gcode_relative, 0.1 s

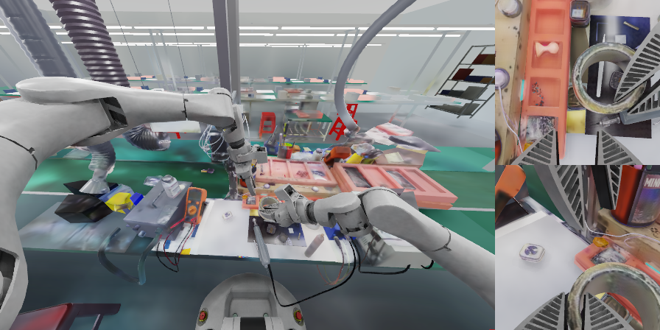R 416 -52 129, 50 50 -71, 70 -71 0, 16. L 486 -6 185, -1 -26 -97, -100 2 0, 37. Base. Camera 51 25 655, 80 -1 -60, 0 -100 1

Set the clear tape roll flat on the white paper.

T1 G91 G1 X0.4 Y2.5 Z-0.2 A0.0 B-0.2 C0.3 S0.0
T2 G91 G1 X0.0 Y0.0 Z0.0 A0.0 B0.0 C0.0 S38.4
